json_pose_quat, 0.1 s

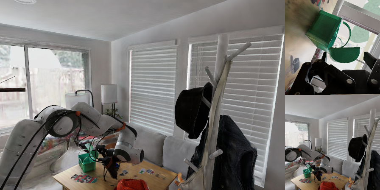R 487 198 107, -31 93 -22, -44 6 89, 87. Camera -58 -730 650, 72 68 -14, 69 -72 3
{"arm": {"position": [0.487, 0.198, 0.107], "rotation": [0.028, -0.282, 0.727, 0.626], "gripper": 0.087}}

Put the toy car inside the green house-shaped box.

{"arm": {"position": [0.484, 0.176, 0.140], "rotation": [0.030, -0.292, 0.760, 0.580], "gripper": 0.088}}
